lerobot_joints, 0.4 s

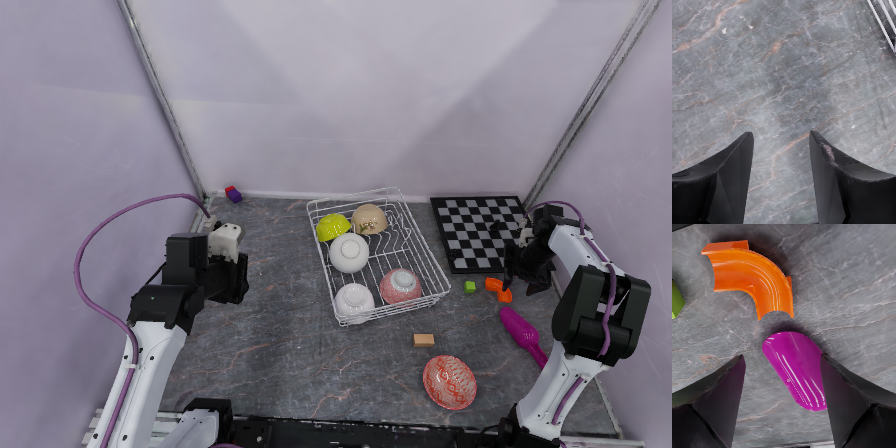R joints -16 114 91 -56 1 -4, 373 -411 78, 17 -5 -98, -21 -98 2, 57. L joints 1 55 60 -49 9 8, 258 285 234, 71 -16 -68, -21 -98 1, 41. Camera -120 47 885, 65 3 -76, 5 -100 0
{"right_j1.pos": -15.6, "right_j2.pos": 114.5, "right_j3.pos": 90.9, "right_j4.pos": -56.3, "right_j5.pos": 0.8, "right_j6.pos": -3.5, "right_grip.pos": 68, "left_j1.pos": 0.5, "left_j2.pos": 54.5, "left_j3.pos": 60.0, "left_j4.pos": -49.1, "left_j5.pos": 9.2, "left_j6.pos": 8.3, "left_grip.pos": 49}

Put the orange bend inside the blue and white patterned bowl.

{"right_j1.pos": -15.5, "right_j2.pos": 115.1, "right_j3.pos": 90.8, "right_j4.pos": -54.9, "right_j5.pos": -0.4, "right_j6.pos": -3.6, "right_grip.pos": 70, "left_j1.pos": 0.5, "left_j2.pos": 54.5, "left_j3.pos": 60.0, "left_j4.pos": -49.1, "left_j5.pos": 9.2, "left_j6.pos": 8.3, "left_grip.pos": 48}
